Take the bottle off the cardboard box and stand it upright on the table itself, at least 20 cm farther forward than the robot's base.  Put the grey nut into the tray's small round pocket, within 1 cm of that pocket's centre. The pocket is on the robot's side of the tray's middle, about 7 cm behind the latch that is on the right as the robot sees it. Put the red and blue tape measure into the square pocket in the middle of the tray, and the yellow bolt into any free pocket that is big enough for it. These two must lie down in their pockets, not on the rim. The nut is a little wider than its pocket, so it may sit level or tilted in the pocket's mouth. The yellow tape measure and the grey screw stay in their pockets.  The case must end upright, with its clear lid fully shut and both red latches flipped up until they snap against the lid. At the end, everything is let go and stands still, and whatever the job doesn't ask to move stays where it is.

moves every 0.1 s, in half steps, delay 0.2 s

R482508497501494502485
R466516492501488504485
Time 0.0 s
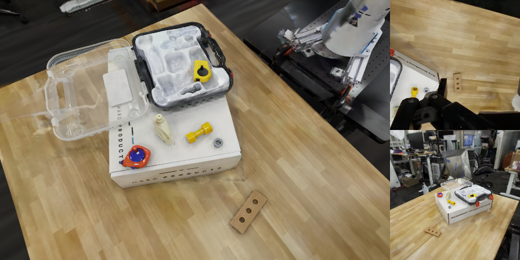C563 R568547335511598481571480433085e646486431

R428534484504474505487
R393546478505462509500
R357562469507450510500
R333572461508442512500
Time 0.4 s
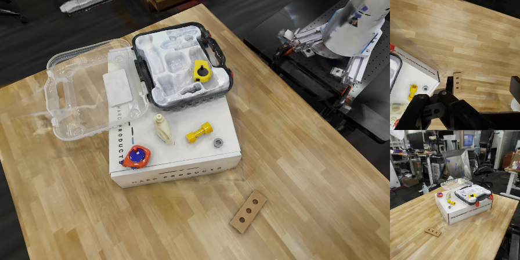C563 R564550335510598482575481437070e643485428

R321578454510438514500
R313580450511434515500
R313580449511434515500
R313578449511432515500
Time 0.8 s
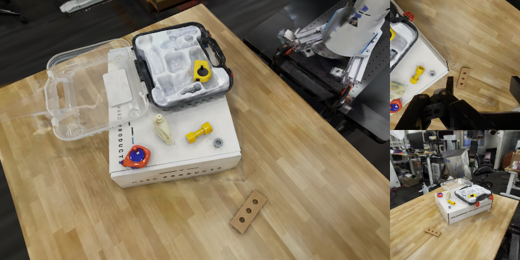C563 R543560331509599487590487459070e629482416

R316584452511430515500
R318590453510428514500
R326602457509424514500
R329614460508422512500
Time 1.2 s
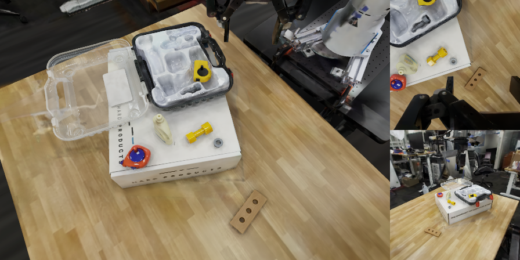C563 R518573325505600493599494490070e611484398

R340626463507420508500
R351634464504418507500
R372626464501426504500
R388614463501432502500
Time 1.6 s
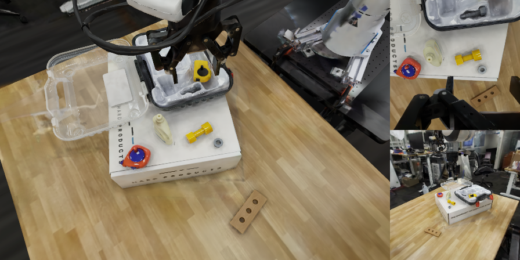C563 R496591321501600499596499528070e595494383

R415582468498448501500
R432556470496460501500
R455524476496476501500
R471504482494486502500
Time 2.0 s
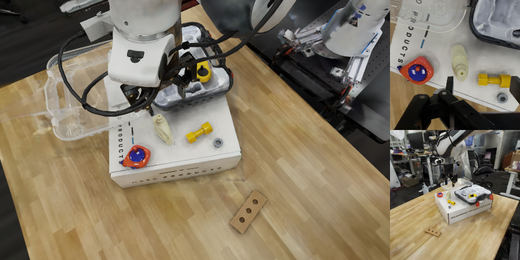C563 R483609319501600502582498557070e582506375

R483494484496492501500
R490490488496494501500
R493492492
R496494493
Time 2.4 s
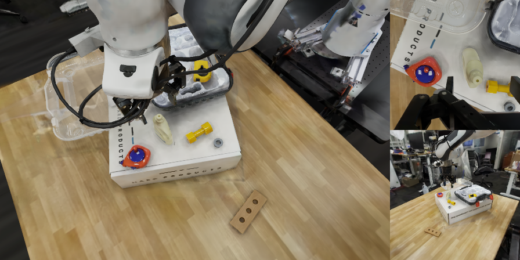C563 R479612317500600502578499562070e578510373

R497496497
hold
hold
hold
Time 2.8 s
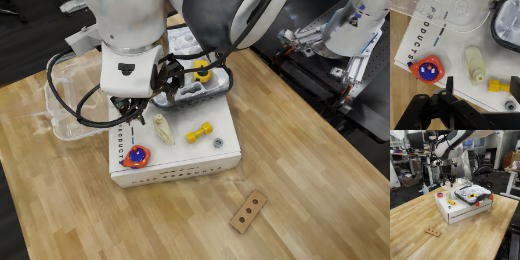C563 R478611316500600501577500564070e578510373

hold
hold
hold
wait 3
R500520500500502500500
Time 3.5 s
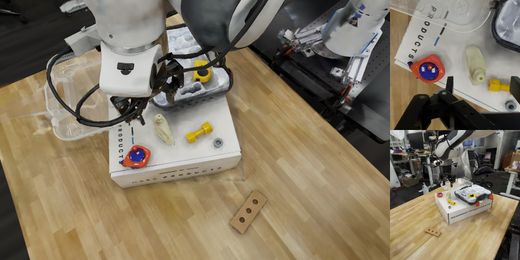C563 R478611316500600500577500564070e577510373

R502538501
R502564501500506500500
R501584502500506500500
R501580502499506502500
R501570504499506502500
R501542502499506502500
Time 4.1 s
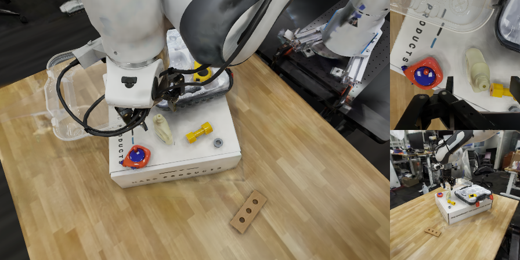C563 R478619316502600501577498563070e576513372

R502518501
hold
R502496499
R502496499
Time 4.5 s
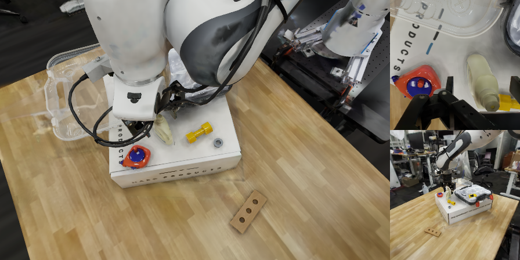C563 R478626316502600501578498563070e574516371

R502496501
R504496501
R506496505
R507496504
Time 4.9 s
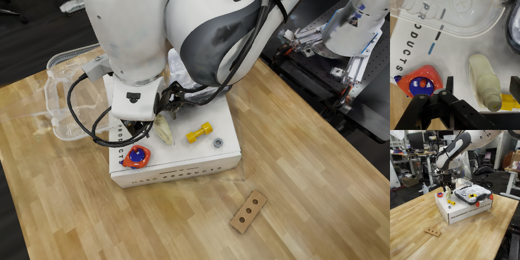C563 R478626316501600500578499562070e574516371

R508496506
R506494505
R504496505
R501496504
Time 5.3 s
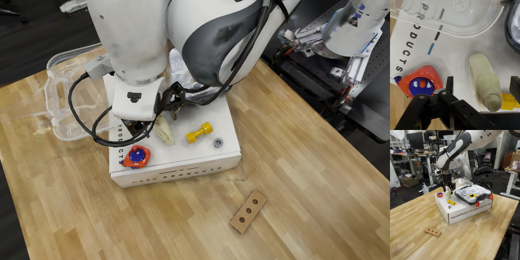C563 R478626316501600500579500561070e574515371

hold
hold
hold
hold
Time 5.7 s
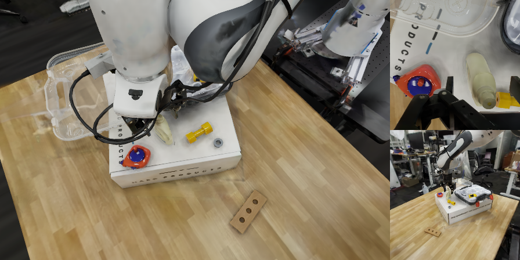C563 R479625316501600500579500561070e575514371

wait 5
R498502499500498500460
R498502499500498500460
R498502499500500500460
R498502499500500500460
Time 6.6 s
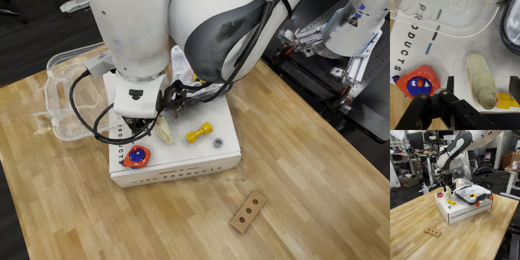C563 R479625316501600500579499561063e575514371

R498502499500500500460
R498502499500500500460
R498502499500500500469
R498502499500500500472
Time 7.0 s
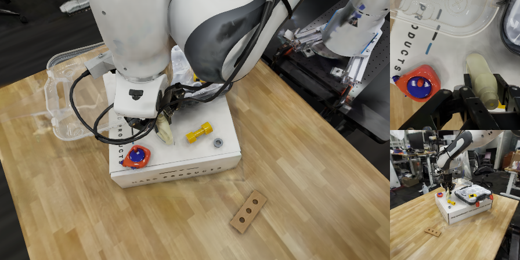C563 R479625316501600500579499561029e575514372

R498502499500500500473
R498502499500500500473
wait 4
R499482498
R499462498500502500490
R505432482500518500490
R514408471502532499490
R531414443501556498490
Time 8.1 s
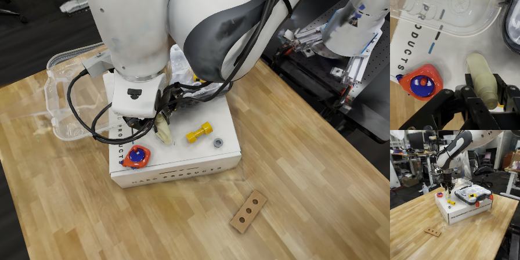C563 R478624316500600499580501561027e575514371

R544430418503574497490
R551458399503586497490
R552478390503592497490
R549494378503596495490
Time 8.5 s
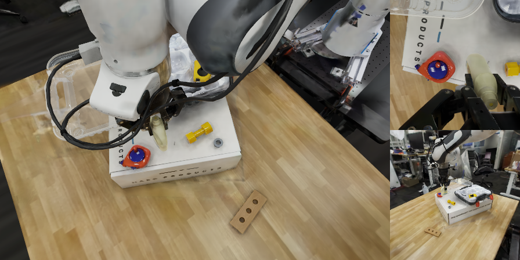C563 R479614307499600498593502538027e577514369

R545502373501598496490
R539522373501594496490
R533538377501590498490
R524582409503566497490
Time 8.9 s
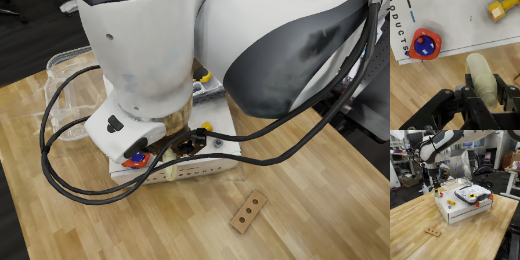C563 R487612289499600499600501492027e580518362

R514620437503546497490
R505646469503526497490
R495658485501516498490
R493638490500510500490
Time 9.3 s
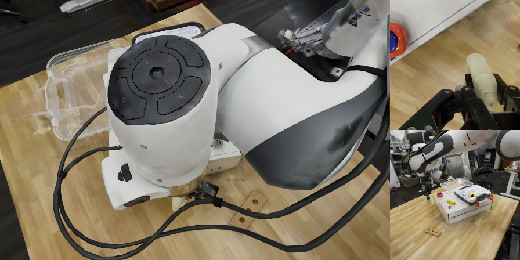C563 R492624276500600500592500461027e579530354

R495614489498506501490
R496578487
R497550484
R497532484496504499490
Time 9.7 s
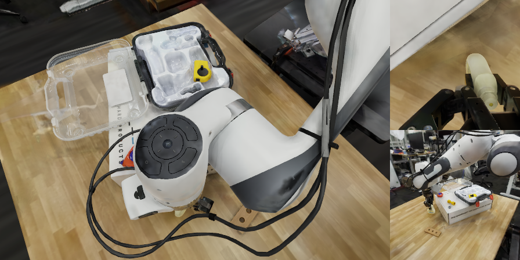C563 R491647276500600502591501458027e576541350

R500524485495504497490
R500514487495504497490
R502506487495504497490
R505506488
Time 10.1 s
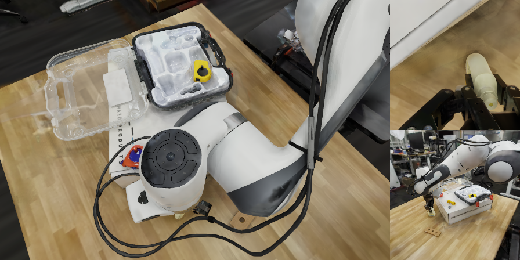C563 R491653276499600502590502457027e575546350

R505506490
R507506489
R506506492
R505506494
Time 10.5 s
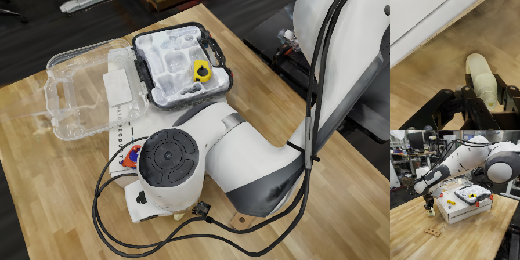C563 R490653275499600501590501457027e575547350

R506504498
R504504501
R504504501
R504504501
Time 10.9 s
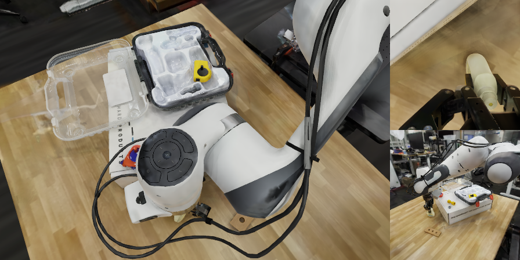C563 R491653274500600499590500456027e575547350

R502504501
R502504501
R502504501
R502504501
R502504501
R502504501
R502504501502500499535
R502502501502500499535
R502502501502500499535
R500494500501500502528
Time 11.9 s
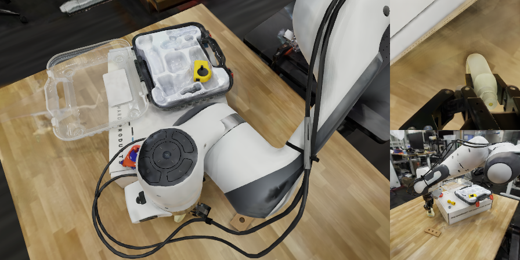C563 R491653274500600499590499456030e575548350

R493462498499500502519
R491436497499500502511
R491396499
R493362504
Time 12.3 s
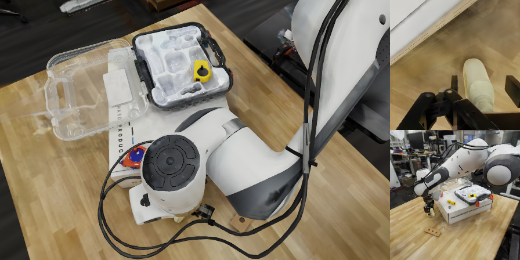C563 R492656274501600500590499456061e575548349

R495324516
R492300528
R468320558504500501523
R444350584504500501523
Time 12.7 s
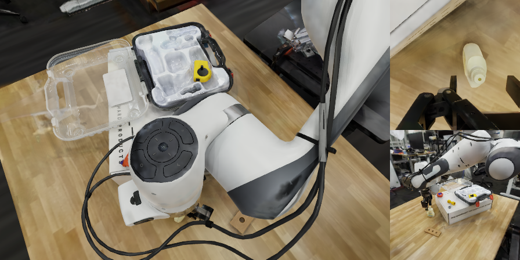C563 R490641271500600498590499456062e576543351

R412402617504498501521
R388444641504496499512
R388472639504494499500
R396482624504494499500
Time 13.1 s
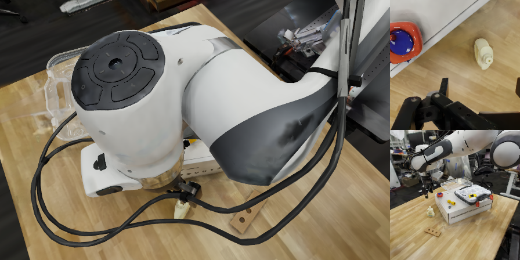C563 R481622279499600497589499454083e574534355

R422484587504494501500
R446486554502494501500
R470486526502492501500
R486484510502492499500
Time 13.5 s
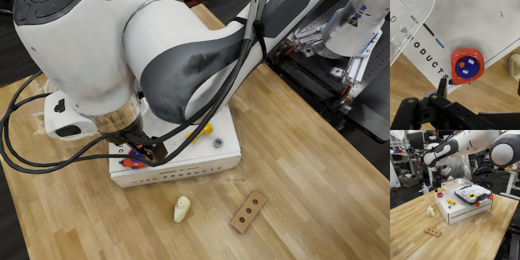C563 R466621298499600497588499453085e568536362

R494480506502492499500
R496478507502494499500
R495478510502494499500
R495478512
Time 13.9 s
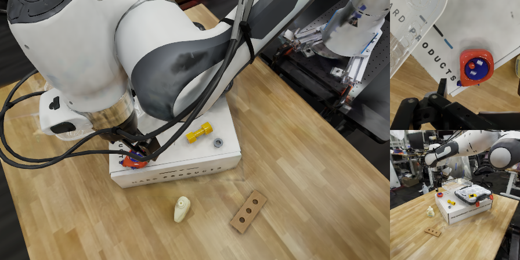C563 R464622298499600497589500454085e566538362

R495480512
R495486512
R498494507
R501498504
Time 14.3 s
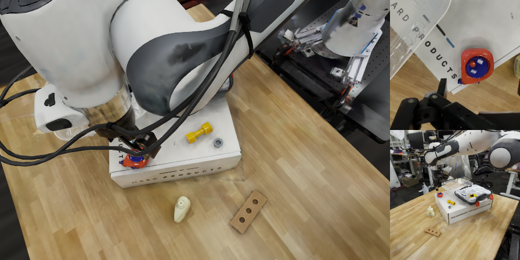C563 R464620299500600498590499456085e566538363

hold
hold
hold
hold
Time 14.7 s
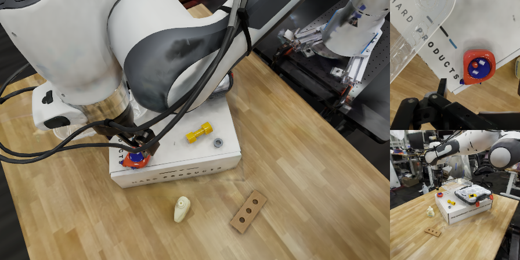C563 R463620300500600498590500456085e565538363

hold
R508518498
R515538493
R515568493
R508594493
R500592494
R494582495
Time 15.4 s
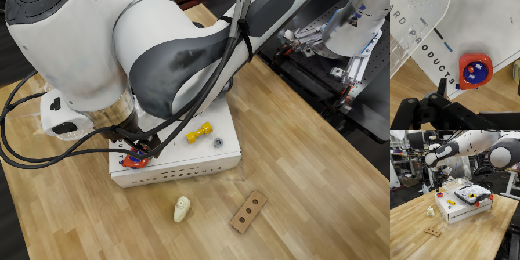C563 R465624299501600499590498457085e566539363

R493552496
R490526495
R490510495
R491502492
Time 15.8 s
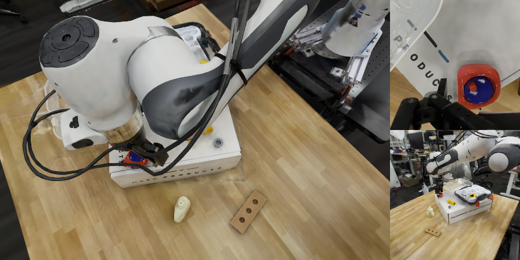C563 R466635300502600500590498457085e565543362

R492502494
R492502494
R494504495
R497504497
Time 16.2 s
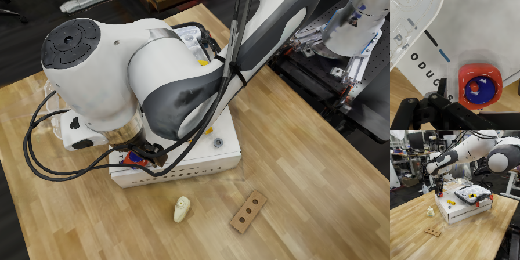C563 R466635299501600499590499457085e565543362

R502504499
R502504499
hold
hold
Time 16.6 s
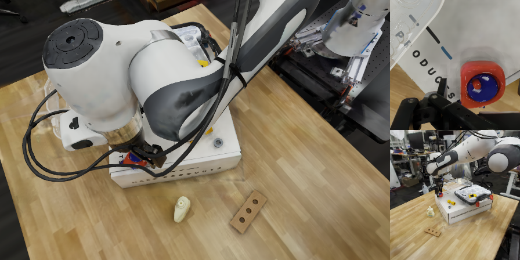C563 R465636299499600498590500457085e565543362

hold
hold
R500498500500500500460
R500498500500500500460
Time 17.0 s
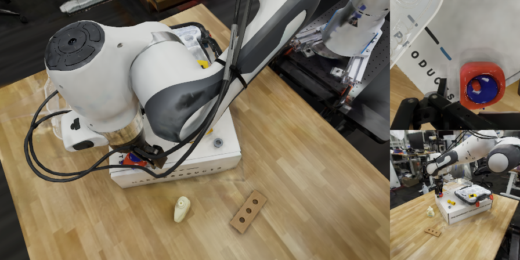C563 R465636299499600498590500457085e565543362

R500498500500500500460
R500498500500500500460
R500498500500500500460
R500498500500500500460
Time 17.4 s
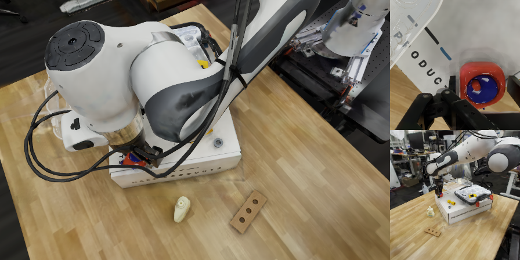C563 R465636299499600498590500457059e565543362

R500498500500500500460
R500498500500500500460
R500498500500500500460
hold
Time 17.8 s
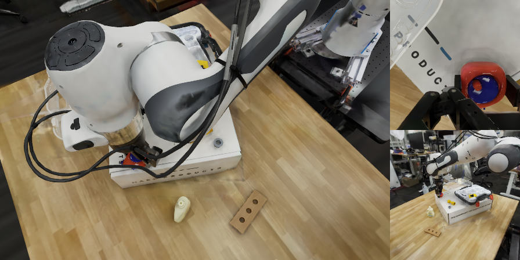C563 R465636299499600499590500457053e565543362

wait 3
R502478499
R502460499
R502420501500496500490
R506386505501494498490
R517380535503482497490
R525384561503468497490
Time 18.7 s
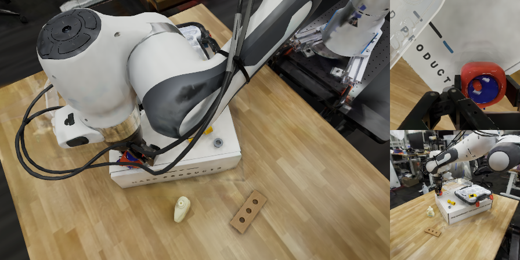C563 R464630298498600497590501457052e566540362

R540424615505448496490
R557462658507432496490
R568488688505420496490
R580502701503414497490
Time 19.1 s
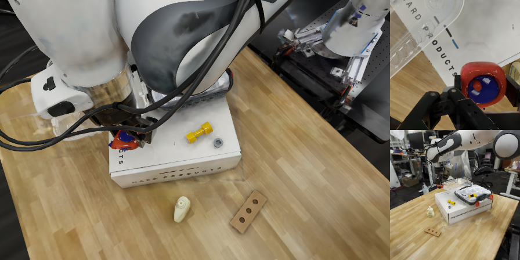C563 R465614305498600497595501470052e569527366

R596514705505414494490
R609522705505416494490
R608522695503418495490
R596506684502418499490
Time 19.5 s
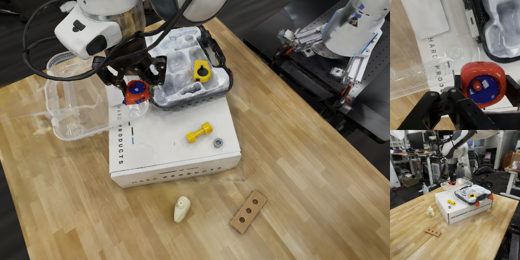C563 R469612333499600497600501507052e576509378

R577506654501428502490
R563512629499436504490
R541530579499454504490
R524546543501468504490
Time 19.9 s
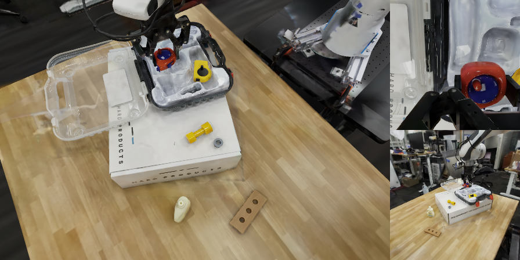C563 R481616361503600498591498541052e583498390

R508546512501478504490
R497542497502484506490
R485526492502488506490
R479516494501490504490
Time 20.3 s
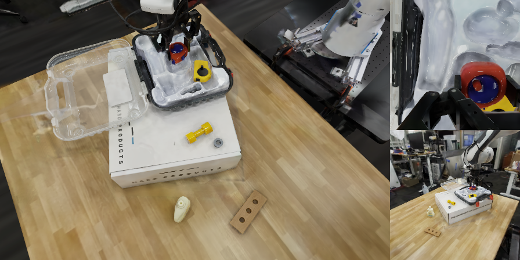C563 R487622369503600498586498552052e585495394

R476506497501490504490
R476502497501492504490
R476502497501492504490
R476502497501492504490
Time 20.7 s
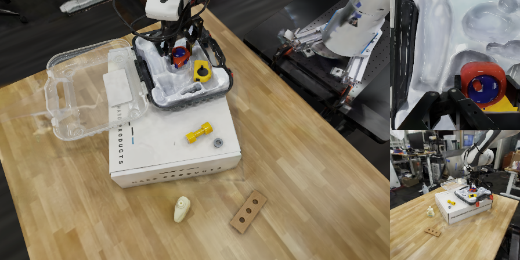C563 R488624369503600498585498553052e585496393

R477502499501492504490
R480502498
R485502498
R491502499
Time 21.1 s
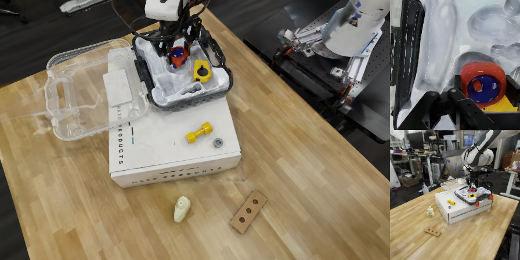C563 R487624369502600498583500555052e584496394

R496502499
hold
hold
hold
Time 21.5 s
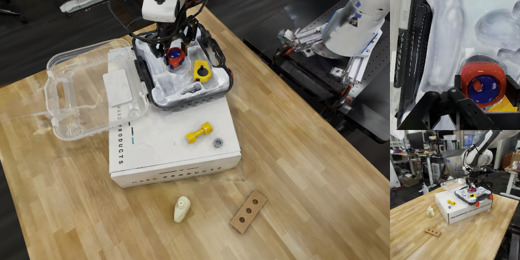C563 R485625368501600498583500556052e583497393

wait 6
R502498501500502500515
R502496501500502500515
R502496501500502500515
R502494501500502500511
